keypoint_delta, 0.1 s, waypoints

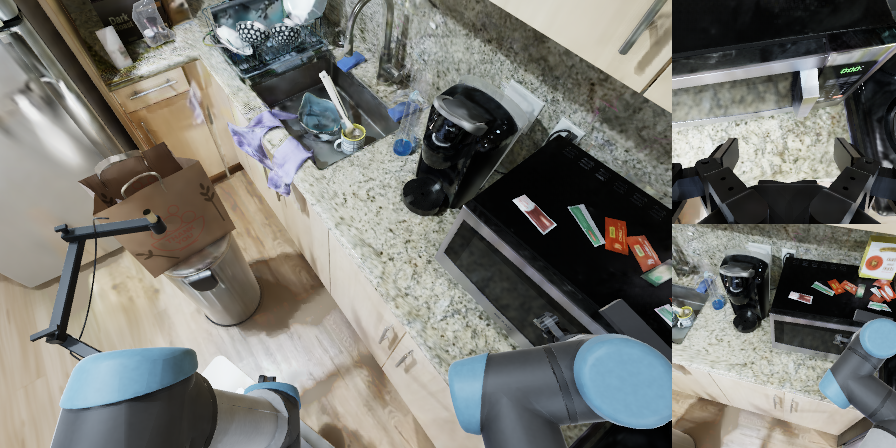R 374 597 107, 41 89 23, 48 0 -88, 85. Camera 917, 0 86 51, 100 0 0

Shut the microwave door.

done
